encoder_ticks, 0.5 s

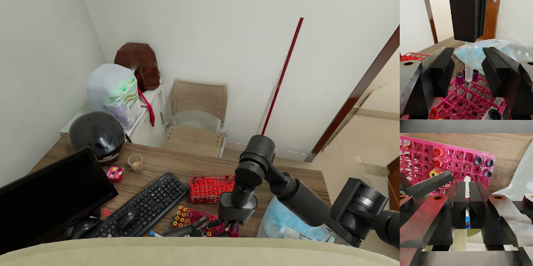R joints -56 94 38 -98 26 119 66, 338 -104 183, 3 0 -100, -8 -100 -1, 3. L joints -77 -81 159 -85 -14 -9 25, 332 -82 151, 37 -91 -17, -93 -37 -4, 31. Torso joints 293. Base. Camera 120 -2 865, 68 0 -73, 0 -100 1
1412,3116,2484,930,2346,3405,2801,3,1169,1129,3854,1083,1886,1944,2328,31,293,0,0,2048

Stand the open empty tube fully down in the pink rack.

1409,3119,2491,966,2353,3385,2784,0,1428,1144,3698,1007,1972,1826,2412,32,293,0,0,2047
